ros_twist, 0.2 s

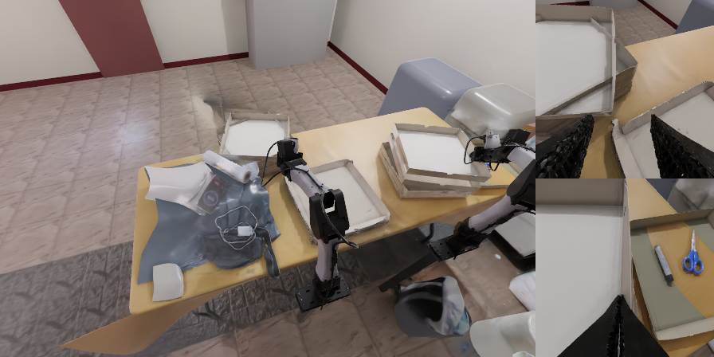R 312 -601 175, 62 -32 -71, -45 -89 0, 3. L 543 252 199, 73 -38 -56, -44 -90 4, 64. Camera -122 567 950, 60 -18 -78, -30 -95 0

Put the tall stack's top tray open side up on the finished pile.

right_twist: {linear: {x: -0.002, y: -0.010, z: -0.026}, angular: {x: -0.01, y: -0.01, z: -0.01}}
right_gripper: {position: 0.000}
left_twist: {linear: {x: 0.020, y: -0.001, z: -0.010}, angular: {x: 0.01, y: 0.01, z: 0.08}}
left_gripper: {position: 0.064}
